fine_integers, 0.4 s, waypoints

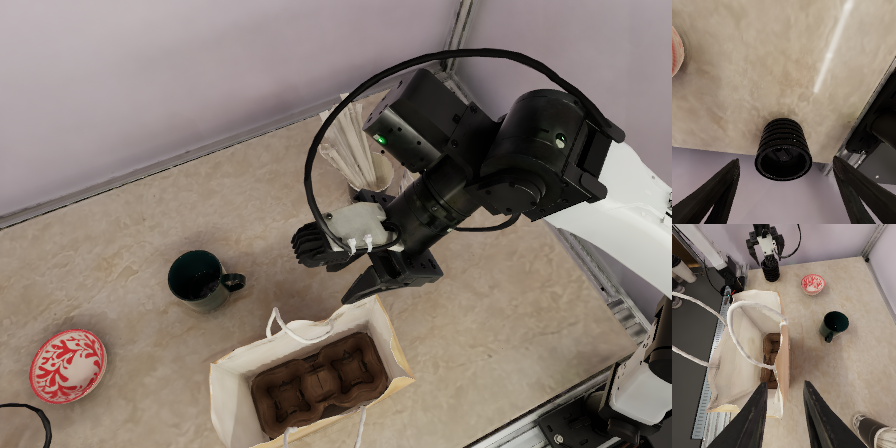R 282 -73 317, -4 70 -71, 100 -2 -8, 38. L 213 421 131, -2 1 -100, -98 -22 2, 94. Camera 153 -1 762, 39 -18 -90, -42 -91 0
28200,-7269,31656,-17902,-16913,-6497,3782,21307,42091,13121,24454,-19640,-323,9416

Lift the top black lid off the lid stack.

24393,-9479,33480,-17910,-17136,-6507,3756,21303,42093,13118,24454,-19643,-327,9424
